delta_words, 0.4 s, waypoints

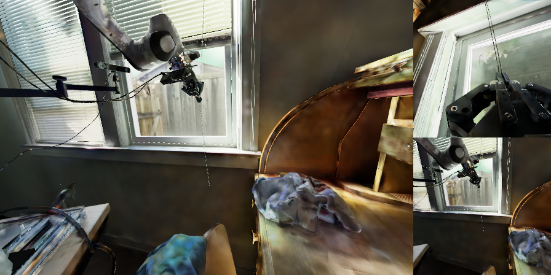R -35 -45 745, 36 80 48, -80 0 60, 5. Camera 316, -1 20 98, 100 6 0

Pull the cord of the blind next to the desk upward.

R left 109 up 14 away 16 ccw 8 close 5
